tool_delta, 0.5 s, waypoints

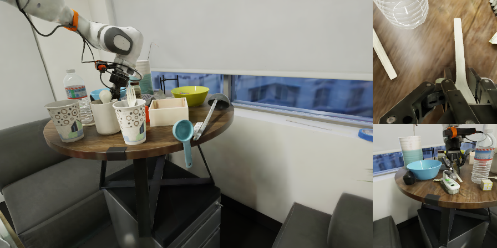R -350 231 789, -43 88 -23, -46 1 89, 26. Camera 246, -2 37 93, 100 5 0

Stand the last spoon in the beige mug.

R501499500500500500474
